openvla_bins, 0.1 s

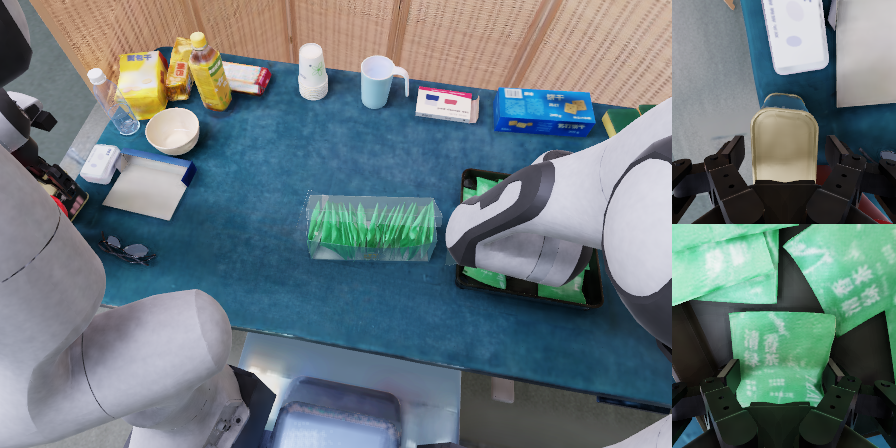R 308 78 857, 0 47 88, 87 43 -23, 72. L -577 -74 877, 1 47 88, 94 29 -16, 72. Camera 810, 0 -47 -88

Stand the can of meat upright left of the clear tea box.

128 128 128 128 128 128 94 128 128 128 128 128 128 93
